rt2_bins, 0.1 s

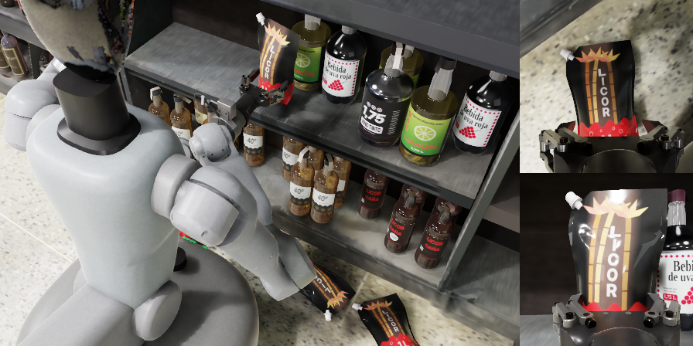R 570 -21 599, 99 -4 9, -4 -100 0, 84. L 330 152 116, 1 0 -100, -56 -83 0, 97. Camera -429 -575 1427, 58 35 -73, 52 -86 0

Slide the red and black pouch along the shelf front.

0 128 128 127 129 128 128 140 128 128 128 128 128 128 0
